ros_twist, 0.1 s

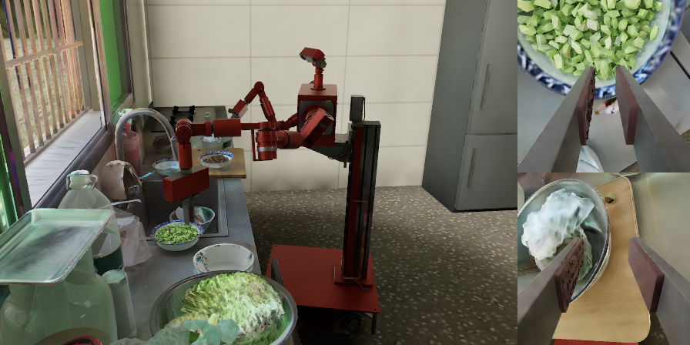R 565 -344 143, 57 37 -73, 10 -92 -39, 35. L 446 759 110, -1 0 -100, -50 -87 0, 15. Base. Head 31 46. Camera 8 2093 784, 14 -93 -34, -99 -15 0

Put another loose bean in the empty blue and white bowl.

right_twist: {linear: {x: 0.000, y: 0.000, z: 0.000}, angular: {x: 0.00, y: 0.00, z: 0.00}}
right_gripper: {position: 0.034}
left_twist: {linear: {x: 0.021, y: -0.002, z: -0.039}, angular: {x: 0.01, y: -0.07, z: -0.04}}
left_gripper: {position: 0.015}
cmd_vel: {linear: {x: 0.000, y: 0.000}, angular: {z: 0.00}}
head: {pan: 0.00, tilt: 0.00}
